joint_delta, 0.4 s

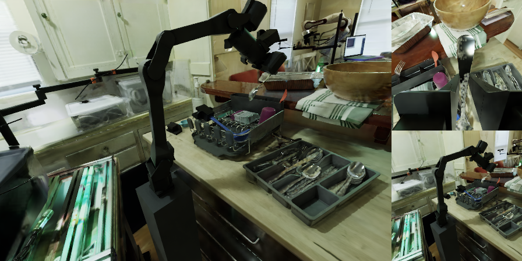R joints -13 95 104 -49 4 13, 443 -118 331, 72 -25 -65, -42 -90 -12, 11. Camera -168 -459 442, 53 73 -43, 77 -63 -11

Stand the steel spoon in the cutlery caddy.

R557574478717495478495
